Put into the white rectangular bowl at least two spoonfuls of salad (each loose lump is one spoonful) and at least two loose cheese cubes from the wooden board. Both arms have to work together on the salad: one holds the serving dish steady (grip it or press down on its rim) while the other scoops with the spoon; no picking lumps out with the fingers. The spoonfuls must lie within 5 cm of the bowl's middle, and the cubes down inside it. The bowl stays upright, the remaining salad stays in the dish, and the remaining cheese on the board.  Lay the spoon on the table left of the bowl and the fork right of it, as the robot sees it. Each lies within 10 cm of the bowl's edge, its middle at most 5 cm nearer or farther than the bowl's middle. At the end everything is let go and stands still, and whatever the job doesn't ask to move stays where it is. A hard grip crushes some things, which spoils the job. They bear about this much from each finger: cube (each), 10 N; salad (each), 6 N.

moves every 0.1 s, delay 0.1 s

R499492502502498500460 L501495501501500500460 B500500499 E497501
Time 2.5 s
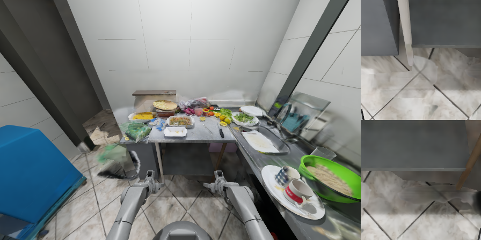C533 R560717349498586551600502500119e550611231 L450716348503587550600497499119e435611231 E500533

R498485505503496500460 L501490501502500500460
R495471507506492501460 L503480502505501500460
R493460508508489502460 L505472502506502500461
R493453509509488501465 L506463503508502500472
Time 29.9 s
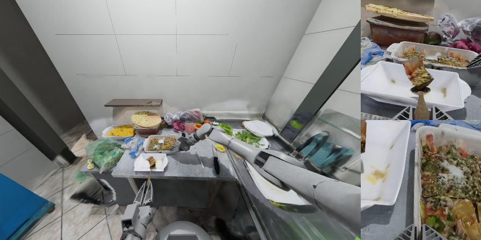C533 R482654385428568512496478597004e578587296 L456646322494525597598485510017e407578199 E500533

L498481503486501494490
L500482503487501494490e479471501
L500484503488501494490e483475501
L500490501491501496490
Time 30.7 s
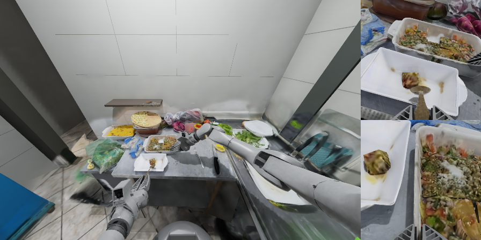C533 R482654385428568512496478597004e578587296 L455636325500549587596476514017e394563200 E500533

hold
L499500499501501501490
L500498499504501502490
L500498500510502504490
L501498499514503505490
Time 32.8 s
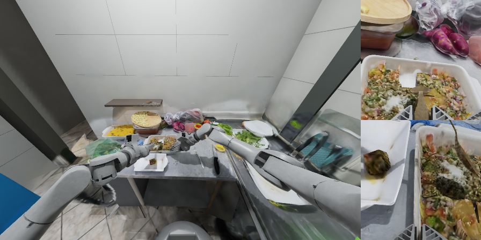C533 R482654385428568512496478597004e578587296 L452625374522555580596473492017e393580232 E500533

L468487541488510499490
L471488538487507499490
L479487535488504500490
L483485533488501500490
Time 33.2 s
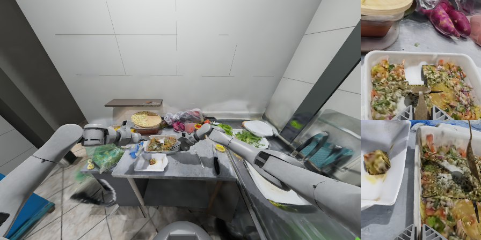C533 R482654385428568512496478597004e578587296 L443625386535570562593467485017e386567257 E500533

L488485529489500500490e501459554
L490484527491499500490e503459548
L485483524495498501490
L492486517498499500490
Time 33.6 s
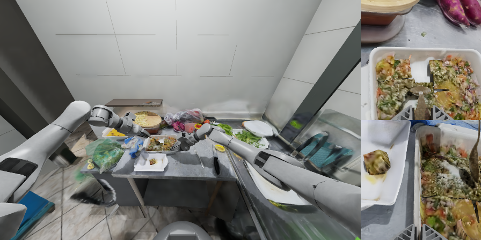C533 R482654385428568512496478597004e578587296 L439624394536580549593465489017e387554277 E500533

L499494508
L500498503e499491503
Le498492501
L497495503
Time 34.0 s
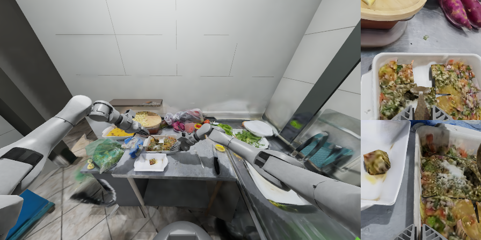C533 R482654385428568512496478597004e578587296 L439623396536581547593464490017e388551281 E500533

L500497503
L500498503
hold
hold
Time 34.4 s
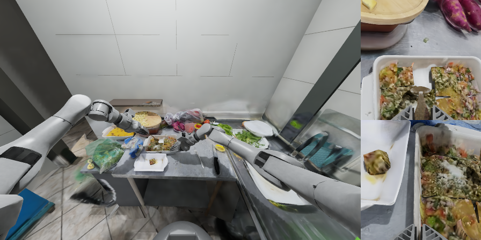C533 R482654385428568512496478597004e578587296 L439621397536580547593464490017e388550281 E500533

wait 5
L498503502
L497507503
L500509502
L501509501e498489502
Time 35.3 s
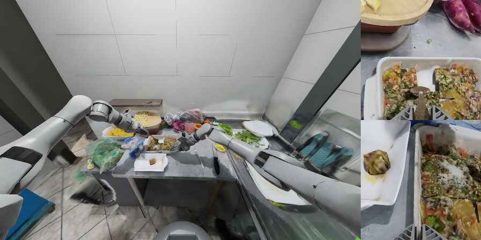C533 R482654385428568512496478597004e578587296 L437623398535580548593465490017e388550282 E500533

L501509501e497486502
L495500506
L496502505
L496506504
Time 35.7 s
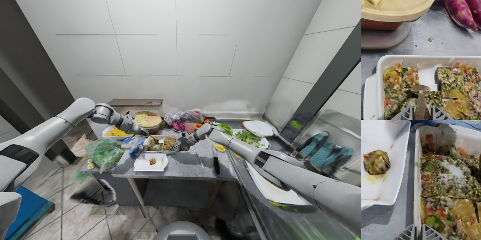C533 R482654385428568512496478597004e578587296 L437627399536580548593464490017e387547282 E500533

L497506504e500492504
L497505504e500490504
L492499506
L493499504
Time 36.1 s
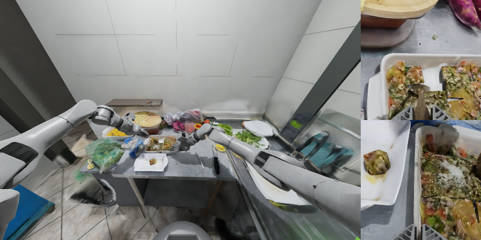C533 R482654385428568512496478597004e578587296 L435630400536580547593464490017e387545283 E500533

L495500502
L495500502
L496500502
L498499501e499491502
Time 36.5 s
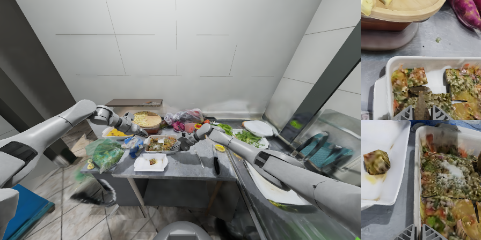C533 R482654385428568512496478597004e578587296 L433630401536580548593464490017e387544284 E500533

Le499491502
L499493504
L501496502
L502498501
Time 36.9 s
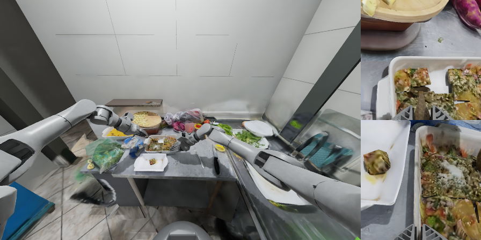C533 R482654385428568512496478597004e578587296 L433630401536580548593464490017e387542284 E500533

L501500499
hold
L501502497502500501490
L501503495505500501490
L499507491508499501490
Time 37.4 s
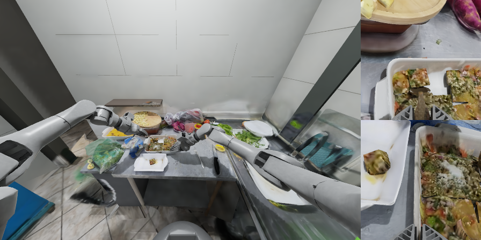C533 R482654385428568512496478597004e578587296 L434630401535579550593465489017e386542281 E500533

L498510487510499501490
L497514484511499501490
L496516483511499501490
L497518483511500502490
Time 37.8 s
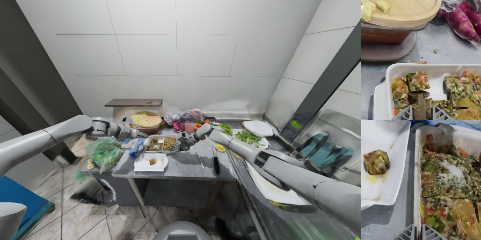C533 R482654385428568513496478597004e578587296 L434631398534570562593467485017e382541270 E500533

L498518483511500502490e496503475
L499516484511500501490e498509478
L501528478509500500490
L502526481509501500490
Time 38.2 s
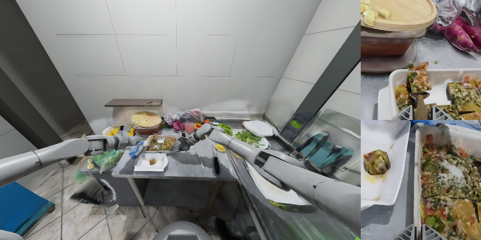C533 R482654385428568513496478597004e578587296 L433635394533558575594473480017e380542261 E500533

L500520486511500501490
L499520488511500501490e503533482
L499520489511500500490e505540479
L500524488510499499490
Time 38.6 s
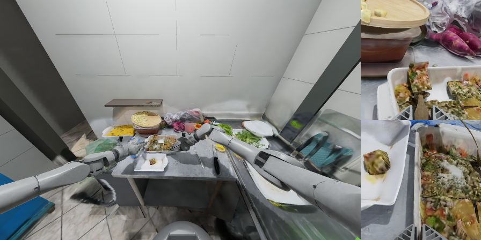C533 R482654385428568513496478597004e578587296 L433641390533544583594479474017e381551255 E500533

L500522490510499499490
L499516494509499499490
L499513496507499500490
L499511497507499500490
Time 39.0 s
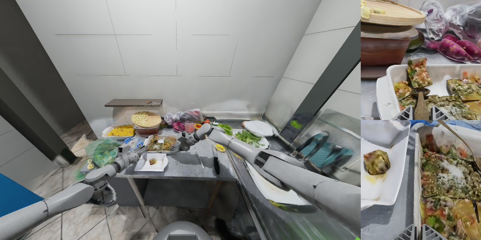C533 R482654385428568512496478597004e578587296 L434647387533532589594482471017e385565251 E500533

L498509497508499500490
L498505498509499500490
L498502500509499500490
L499499502508500500490
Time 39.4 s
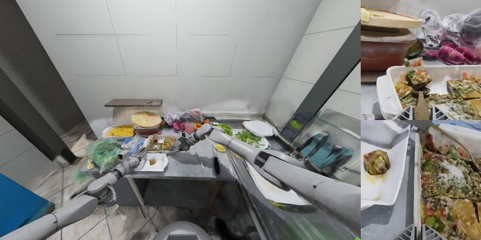C533 R482654385428568512496478597004e578587296 L434650386533521592594486470017e389575249 E500533

L500496503507500500490
L501493503507500500490
L502492503507500500490
L501492500508500500490
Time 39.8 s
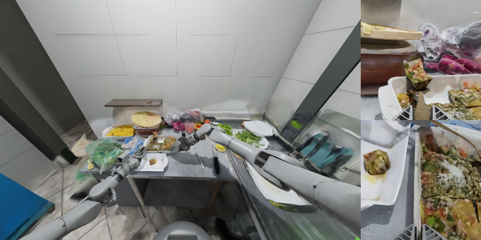C533 R482654385428568512496478597004e578587296 L433649387532512594594489469017e394581249 E500533

L501491497508500500490
L502492493507500501490
L502492490507500501490
L502496491505500500490e508509494
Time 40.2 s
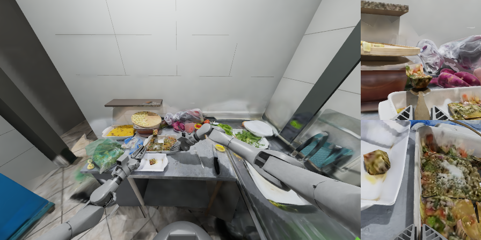C533 R482654385428568512496478597004e578587296 L433645385532502595595494468017e397585250 E500533

L502499493
L501500496
L502500498
hold
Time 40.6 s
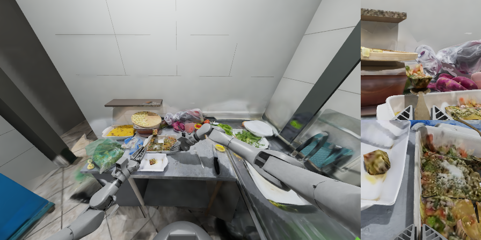C533 R482654385428568512496478597004e578587296 L434644383532499595595494468017e399587248 E500533

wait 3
L502500497
L504500494
L509500486501499500490
L513501480502497500490
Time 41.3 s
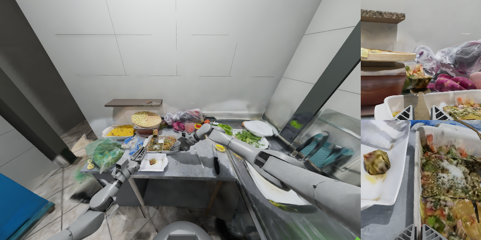C533 R482654385428568512496478597004e578587296 L435644381532498595595495468017e399587246 E500533

L520503471502496500490
L525503465501496499490
L526504461501496499490
L527504460501495499490
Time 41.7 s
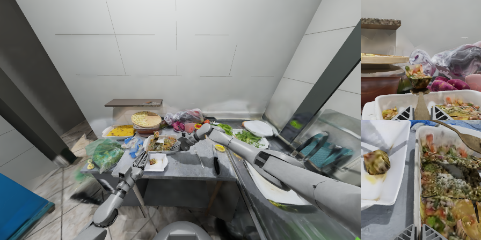C533 R482654385428568512496478597004e578587296 L443644370526495596596497474016e401589239 E500533

L526505459500494499490
L524506458500494499490
L521507456500492499490e523509462
L520507456499491498490e528509459
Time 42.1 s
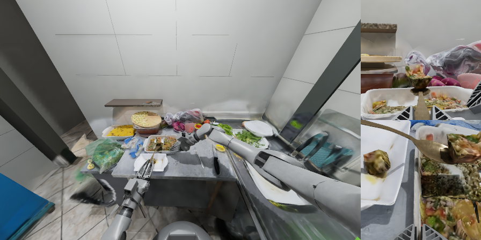C533 R482654385428568512496478597004e578587296 L453645354518493598598498482016e407592227 E500533

L520509455497490497490
L518509455497490498490
L515510459495491498490
L511510464494492498490
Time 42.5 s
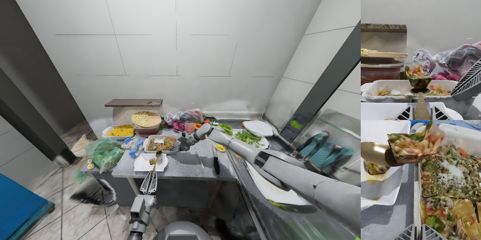C533 R482654385428568512496478597004e578587296 L461646336505495600600496494016e418595212 E500533

L509509469494494498490
L507509472493495497490
L506507476492496497490
L506505479492497497490
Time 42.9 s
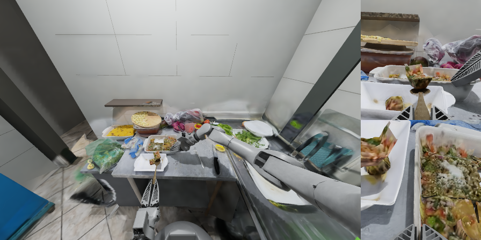C533 R482654385428568512496478597004e578587296 L464649324497503600600492504016e423591202 E500533

L503499486490498496490
L500495491487499494490
L500490495486500494490
L500487498486501494490
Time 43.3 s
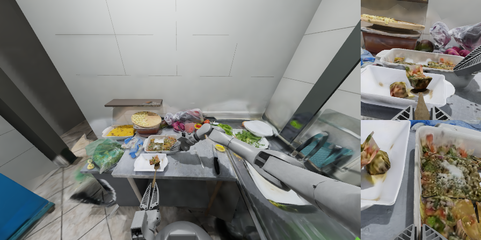C533 R482654385428568512496478597004e578587296 L464646320494520598599485509016e419582192 E500533

L500484501485501494490
L501483502484501494490
L500484502486501494490
L500486503487501494490
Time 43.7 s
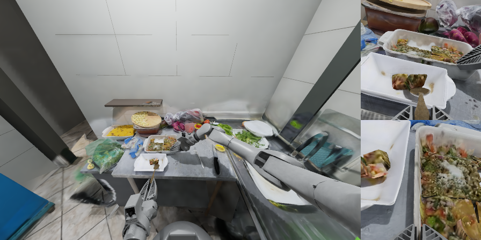C533 R482654385428568512496478597004e578587296 L462639322496538593597479512016e412573188 E500533

L501491502490501496490
L503494501494502497490e498494497
L502500499497501499490e501497496
L502502497
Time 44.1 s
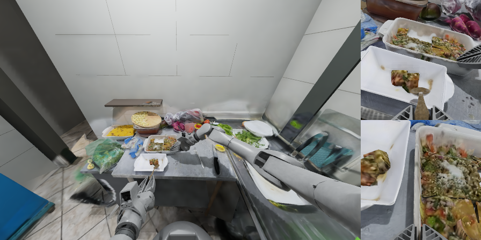C533 R482654385428568512496478597004e578587296 L461635324499548588596476514016e408568187 E500533

L502503498
L502502499
L502502499
L502502499
hold
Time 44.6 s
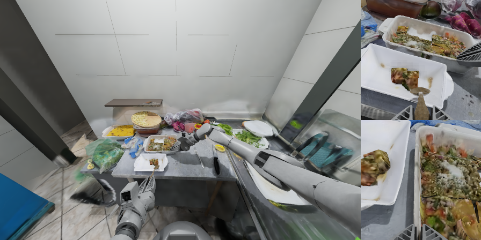C533 R482654385428568512496478597004e578587296 L462636323500548587596476514016e409568187 E500533

hold
R500500500500500500520 L498497500500502500490
R500500500500500500520 L495493500500504500490
R500500500500500500511 L490486500499510501490
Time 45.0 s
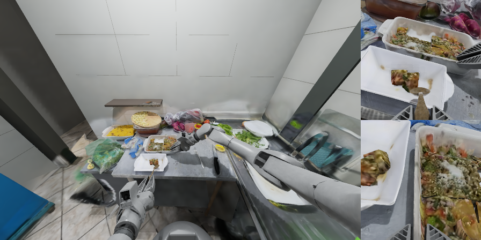C533 R482654385428568512496478597017e578587296 L461634324501548588596476512016e407566187 E500533

L486480501499514503490
R501499500 L486479499499515503490
R502498500 L484481499499514503490
R508486499 L482490499501508503490
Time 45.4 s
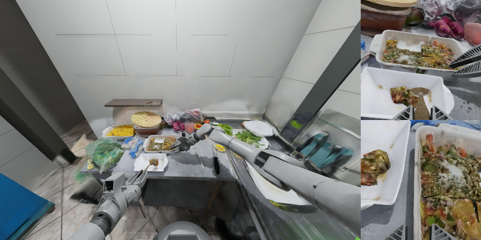C533 R482654385428568513496478597022e578586296 L452625327514547587598480495016e396550189 E500533

R514475497 L480498500502503503490
R518474494500502500500 L473503505505496504490
R519477492499504500500 L471509506508492504490
R520488484498509501500 L470510510509490504490
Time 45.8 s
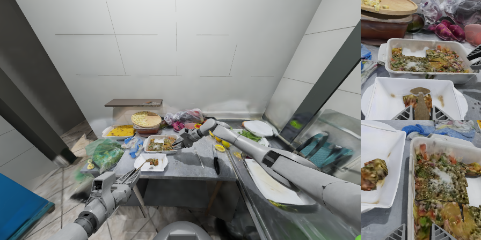C533 R487644385428568515498477597022e585586294 L444625327513544589599486492016e396545187 E500533

R519494481497514503500 L469510512509489504490
R519503473496519503500 L470509514509489503490
R519508470495522503500 L469510515509490503490e521536498
R518512465495523504500 L469510516510490504490e523538500
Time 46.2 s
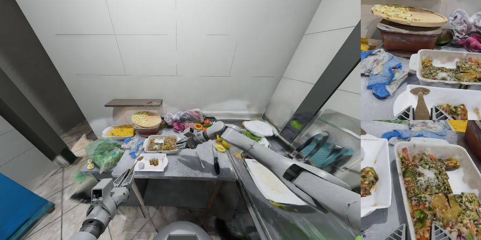C533 R495637381430565531522478595022e595590281 L433631331498534594600492505016e402557186 E500533

R517513464495523504500 L469511515510489504490
R515513462494523505500 L469511517509489504490
R513511463494523505500 L470511518509489503490
R511511462494523505500 L473513518510490503490
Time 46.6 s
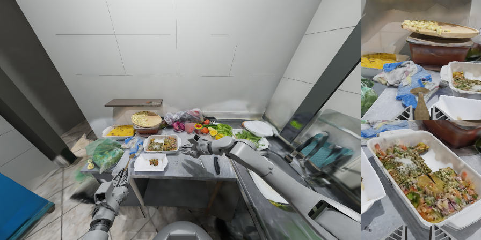C533 R503637372441562552555484582022e595598260 L421637336482522596598497519016e411572189 E500533

R511509464494523506500 L476516517510491503490
R511507465494523506500 L480519516509492503490
R512506467495523506500 L484521515509492504490
R516506471496522506500 L489525514509493504490
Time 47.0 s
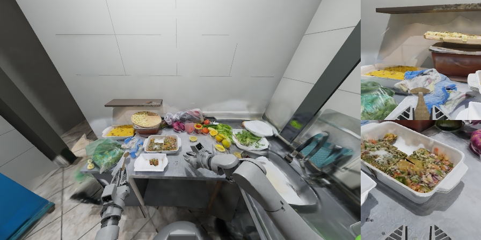C533 R510638362457561567580492559022e581606238 L412645342470509595595500530016e419587199 E500533

R520507473496520505500 L492527514509494503490
R528509478495517503500 L494523513508495502490
R533510482495514503500 L496520512507496501490
R540512488496511501500 L497515509505497501490
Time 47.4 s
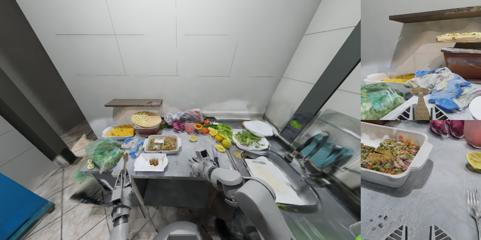C533 R520640354473562574593499536022e567605220 L410657346463498593593501537016e428600215 E500533

R544513491497508500500 L498510507503498501490
R540512493498505500500 L499506504
R533511493497503500500 L499504502502500500490
R522508494498502500500 L499502501
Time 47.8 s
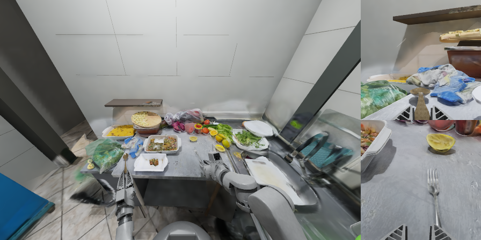C533 R540644352482565574597500524022e567603214 L409662348461494592592500539016e431604227 E500533

R513506495498501500500 L500500502
R505504495e508499498 L500499500501500500514
R501503496e507499498 L500499500501500500511
R502502498 L500499500501500500509
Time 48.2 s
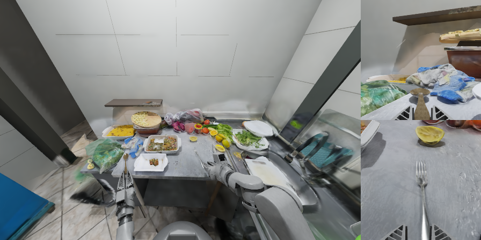C533 R543646351482566573597500524022e569603213 L409663348461493592592500539025e432605230 E500533

hold
hold
R501501499
R501501499
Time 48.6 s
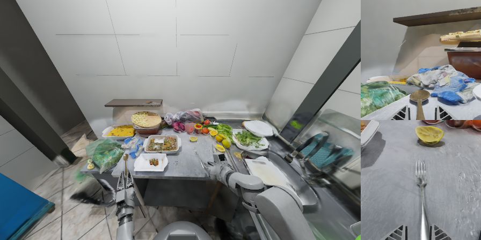C533 R543645351482566573597500524022e570603213 L409663348461493592592500539025e432605231 E500533

R500501498
R500501498
hold
hold
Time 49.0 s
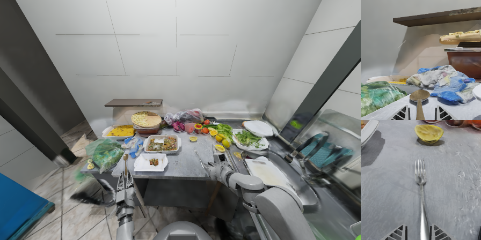C533 R543646351482566573597500523022e570602213 L409663348461493592592500539025e432605230 E500533

hold
R499501502 L499495499
R499502503 L499491499
R499504508 L496483496
R498505512 L492475494
R496505518501499500500 L493472497496500499500
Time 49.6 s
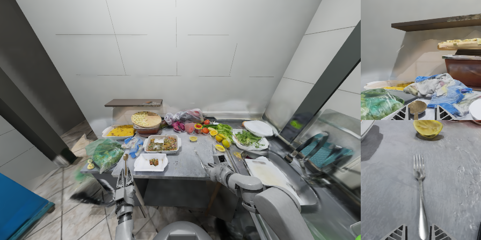C533 R544649351483567572597500523022e570603214 L409656349462492592592499538025e430603223 E500533

R496506521501498500500 L496472502494501499500
R496505522 L503473511492503498500
R496505522500498500500 L506475518490503497500
R495504521e508506523 L509475523489504497500
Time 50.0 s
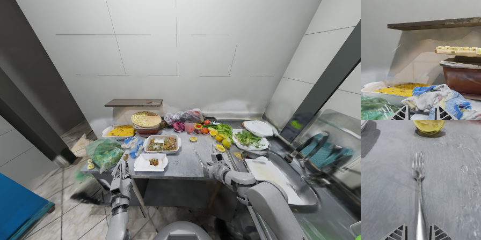C533 R543654357482568571597500524022e571604219 L409644353464500593593500536025e424596209 E500533

R495504520e509504521 L510476525488504496500
R499503520 L511476527488505496500
R498503519501498500500 L512475528489505497500
R496502517 L513477530489505497500e489502515
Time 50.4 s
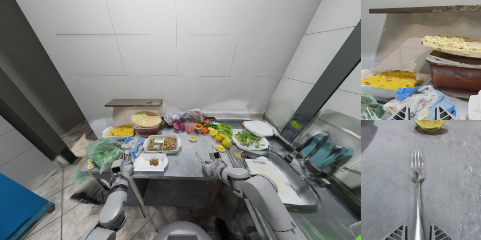C533 R543658362481569570597501525022e573606225 L413634364470518594595500531025e417592207 E500533

R495501516 L512476532489505497500e492507524
R495501515 L512476535490505497500
R497500514 L512476538490505498500
R497500513 L511476542490505499500
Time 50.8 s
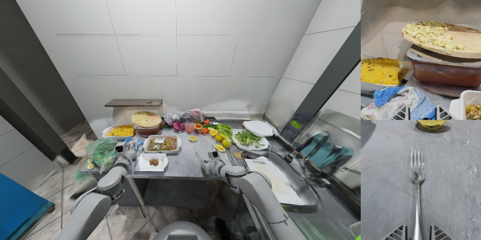C533 R542662365480569570596501526022e573606229 L418626376478535591597499524025e414594218 E500533

R496500512 L511475545490505499500
R496500511 L510477549490505499500
R496499511 L509479552491505499500
R496499511e504501510 L508479553491505499500
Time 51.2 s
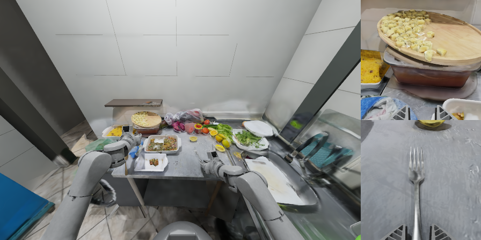C533 R542664367480569570596501526022e573607230 L424620394486550586599500516025e413597246 E500533

R496498511e505501510 L509479552490505498500
R499497510 L509480546492505498500
R498497509 L509482540493504499500e490466556
R497497508 L506488526495503499500e486470536
